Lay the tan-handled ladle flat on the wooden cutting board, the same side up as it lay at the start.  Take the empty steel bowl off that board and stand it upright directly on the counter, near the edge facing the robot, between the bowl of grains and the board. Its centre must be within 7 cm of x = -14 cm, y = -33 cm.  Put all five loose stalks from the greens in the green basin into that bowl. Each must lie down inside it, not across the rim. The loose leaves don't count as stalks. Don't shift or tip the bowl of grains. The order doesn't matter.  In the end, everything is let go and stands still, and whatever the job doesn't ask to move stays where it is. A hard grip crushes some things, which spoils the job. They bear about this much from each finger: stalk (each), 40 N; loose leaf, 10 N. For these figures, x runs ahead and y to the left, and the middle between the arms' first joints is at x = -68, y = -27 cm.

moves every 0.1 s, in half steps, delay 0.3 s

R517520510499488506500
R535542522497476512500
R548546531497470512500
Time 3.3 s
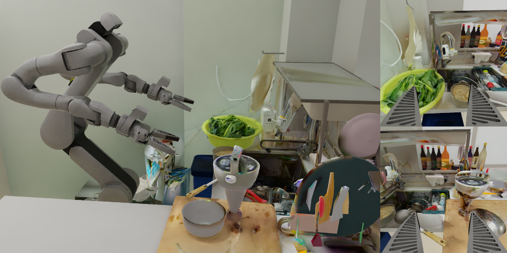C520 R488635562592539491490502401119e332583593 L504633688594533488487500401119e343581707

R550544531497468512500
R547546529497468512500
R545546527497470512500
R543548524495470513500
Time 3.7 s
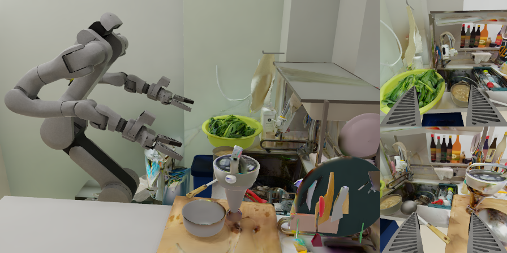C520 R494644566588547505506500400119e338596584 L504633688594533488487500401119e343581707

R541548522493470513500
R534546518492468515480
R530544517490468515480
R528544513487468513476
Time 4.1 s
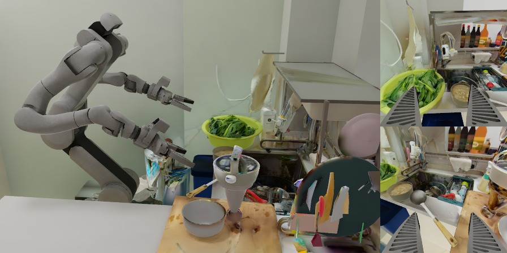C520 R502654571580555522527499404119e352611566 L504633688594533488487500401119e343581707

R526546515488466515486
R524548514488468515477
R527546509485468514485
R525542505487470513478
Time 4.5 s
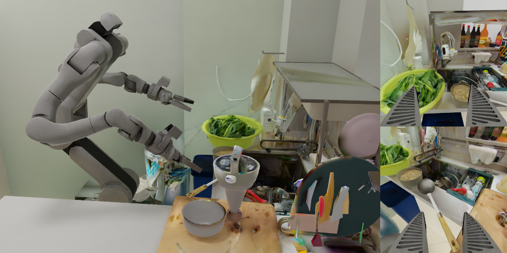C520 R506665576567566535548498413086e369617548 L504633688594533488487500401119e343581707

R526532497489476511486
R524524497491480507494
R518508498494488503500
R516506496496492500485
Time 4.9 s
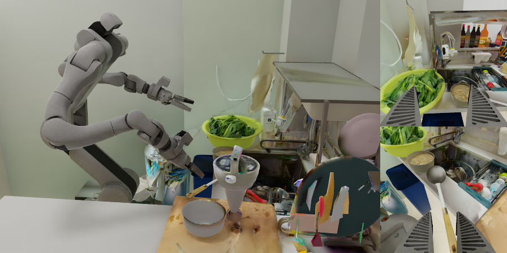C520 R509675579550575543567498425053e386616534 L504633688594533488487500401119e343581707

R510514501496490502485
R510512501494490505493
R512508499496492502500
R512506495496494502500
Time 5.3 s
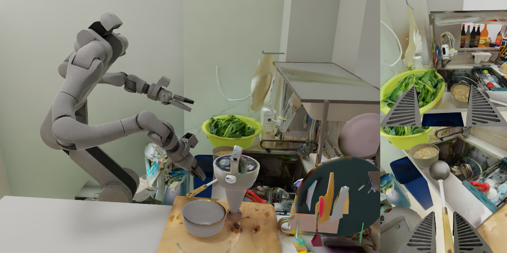C520 R511679580543579545573499432038e395614530 L504633688594533488487500401119e343581707

R508508499496494502500
R510506499496494500500
R508506497496494500500
R506504499
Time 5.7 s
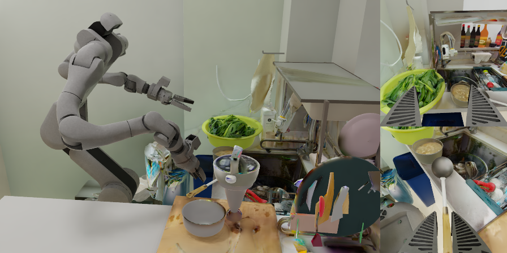C520 R512682581538581545577499436034e400613528 L504633688594533488487500401119e343581707

R506502497
hold
hold
hold
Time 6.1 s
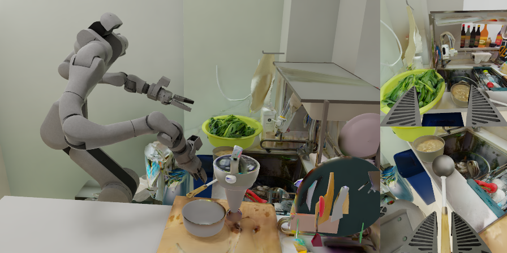C520 R513683581536582545579499438034e403613527 L504633688594533488487500401119e343581707

hold
R507516509500498502500
R514528515
R519518512
R517514510
R513516511
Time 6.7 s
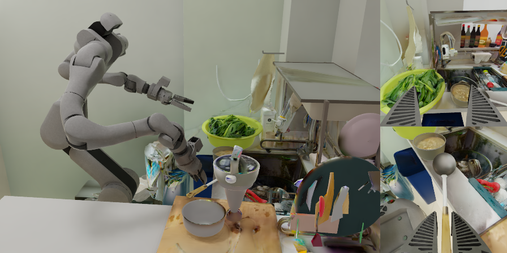C520 R513686582535582545579500439034e404613528 L504633688594533488487500401119e343581707

R511516509
R511510507
R509508505
R509508505
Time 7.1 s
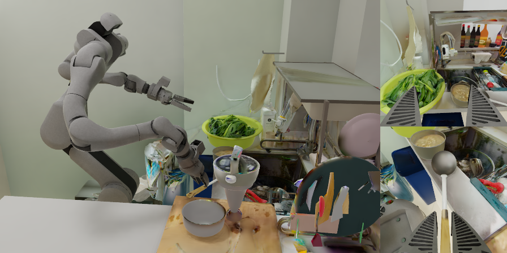C520 R516690584535582545579500439034e406615530 L504633688594533488487500401119e343581707

R507508505
R507506505
R507506505
R507506505
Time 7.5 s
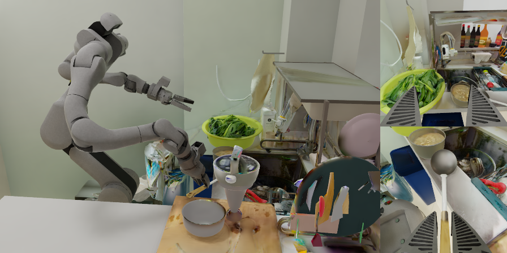C520 R517692585535582545579500439034e407616531 L504633688594533488487500401119e343581707

R506504503
R504500502
R504498500500498498473
R502498500500498498473
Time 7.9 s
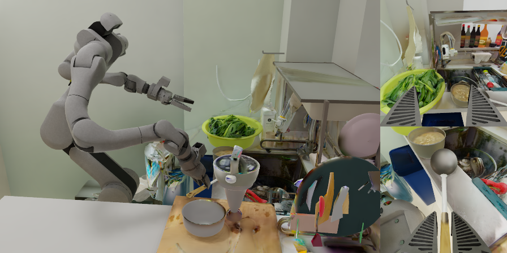C520 R517693586535582545579500439034e407617532 L504633688594533488487500401119e343581707

R500500500500500500489
R500500500500500500491
R500500500500500500491
R500500500500500500491
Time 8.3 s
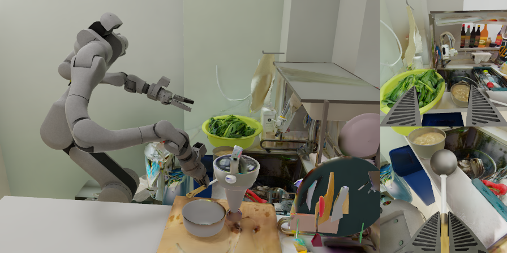C520 R518693586535582545580499440017e407617532 L504633688594533488487500401119e343581707

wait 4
R500478500506504495490
R500454500511506493490
R494454499513510493490
R491462493511516493490
R490482483506526497490
R487498475504532502490
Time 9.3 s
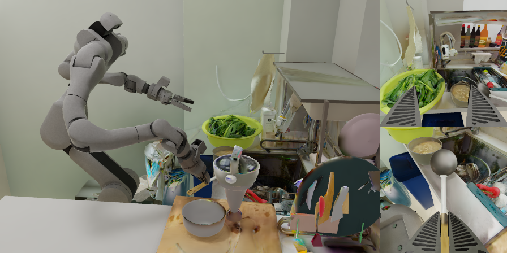C520 R519687584540578547577498437017e404617532 L504633688594533488487500401119e343581707

R489504469502534502490
R491506469502536502490
R491504469502536502490
R493504469504536502490
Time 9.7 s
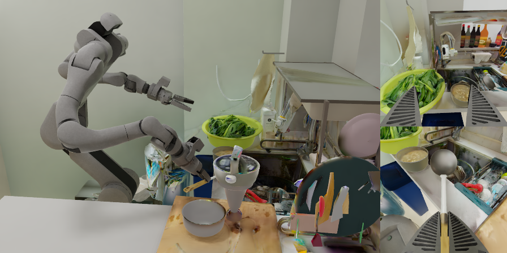C520 R520682578552576540564498423017e395619536 L504633688594533488487500401119e343581707

R494504466504536502490
R496502464502536502490
R496502462500536500490
R498500462502536500490
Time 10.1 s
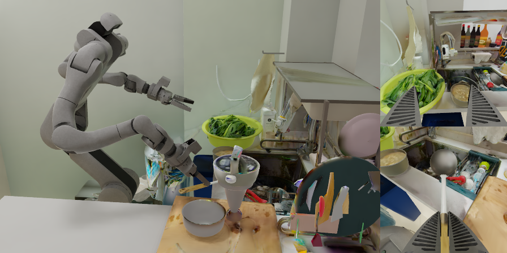C520 R519682570560575526542498409017e389623547 L504633688594533488487500401119e343581707

R496502462502538502490
R498500460502538500490
R502498464502536500490
R500500462502536500490
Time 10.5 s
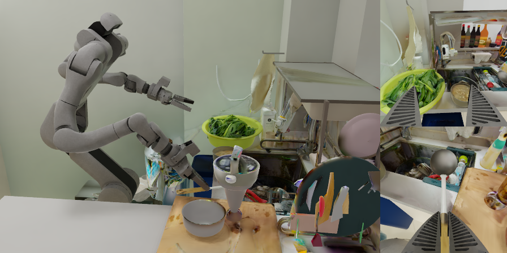C520 R519683562565576510517498402017e387627561 L504633688594533488487500401119e343581707

R502500466502536500490
R505502467502536500490
R504500485502522498490e514498539
R508508497502506500490e504500502
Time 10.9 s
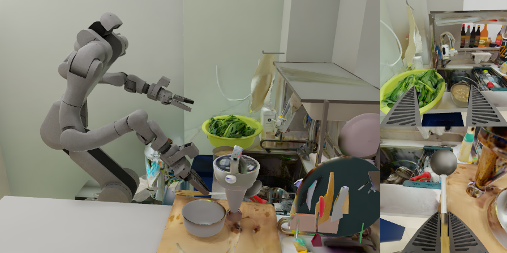C520 R519683553565576493491498400017e389629576 L504633688594533488487500401119e343581707

R509514493
R511514489
R511510491
R509506491
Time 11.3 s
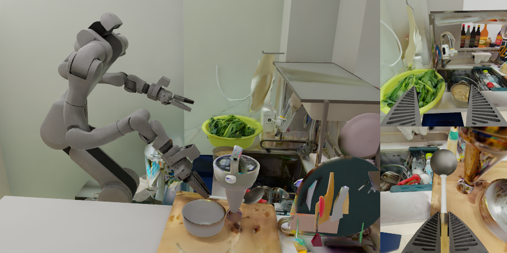C520 R520685550563576485479499402017e392629583 L504633688594533488487500401119e343581707

R508502495
R506502497
R506504497
R506508497
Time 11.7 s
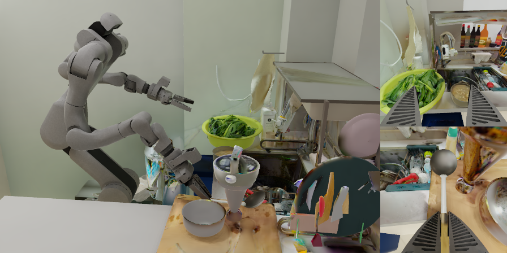C520 R521687548563576485479499402017e393630582 L504633688594533488487500401119e343581707

R506508497
R504504500
hold
R504498500500500498520
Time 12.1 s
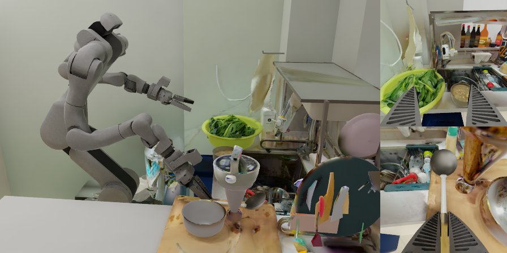C520 R521688547563576485479499402017e393630582 L504633688594533488487500401119e343581707

R502498500500500498520
R500500500500500500515
hold
hold
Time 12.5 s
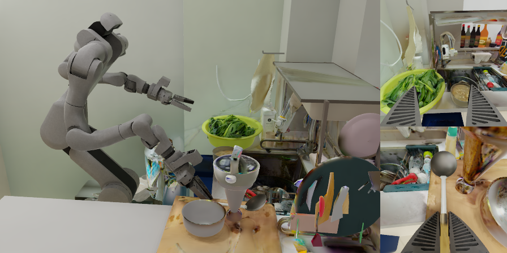C520 R522688547564576485479499402027e393630582 L504633688594533488487500401119e343581707

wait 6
R486468503500498498500
R470434505500494498500
R464426500498480496500
R465432496495468494500
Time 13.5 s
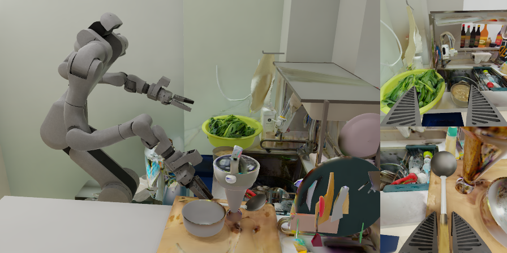C520 R522687547564576485479499402034e392630581 L504633688594533488487500401119e343581707

R464444480493464495500
R463452472493464495500
R467466457489464495500
R468480449490466497500
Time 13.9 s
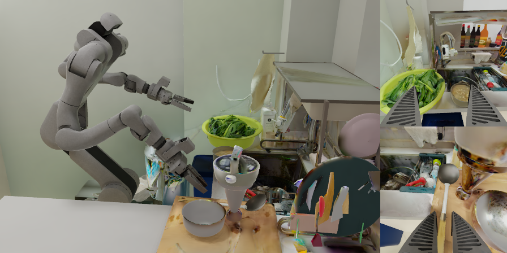C520 R515673547568573495494498400034e385628569 L504633688594533488487500401119e343581707

R472496447492470499500
R477502456492476499500e460444430
R480504464494482499500e470454449
R486504481496490500500
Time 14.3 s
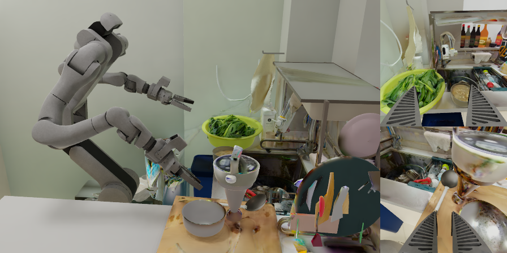C520 R510666538571570507518493402034e374619549 L504633688594533488487500401119e343581707

R490504485498492500500
R492500481498490500500
R491500477498492500500
R492500481498494498500
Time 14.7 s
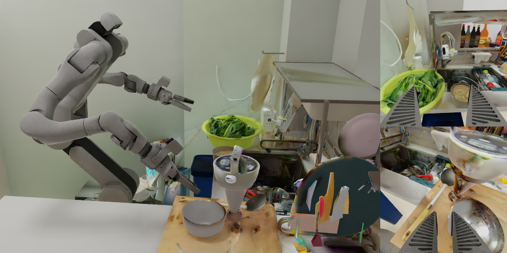C520 R507666532570570513528489405034e368612539 L504633688594533488487500401119e343581707

R494500485498494498500
R495502487498494500500
R495500488496494500500
R495500488
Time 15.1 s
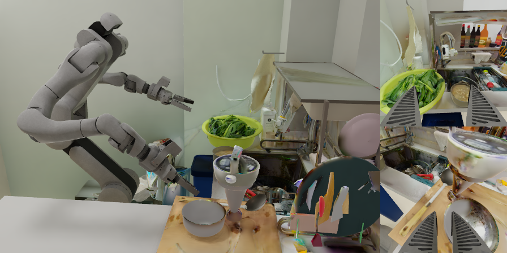C520 R506666528570570516532489406034e367609537 L504633688594533488487500401119e343581707

R495500488498496498500
R497500488
R497500492
hold
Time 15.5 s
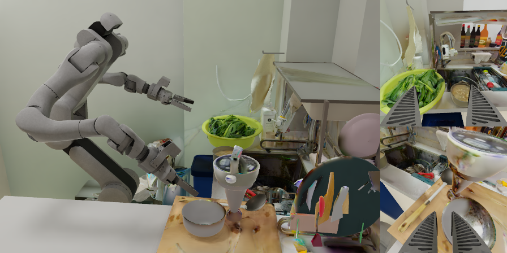C520 R505666526569570517535488407034e367608535 L504633688594533488487500401119e343581707

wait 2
R508520501
R516536502
R518528500
R516520498
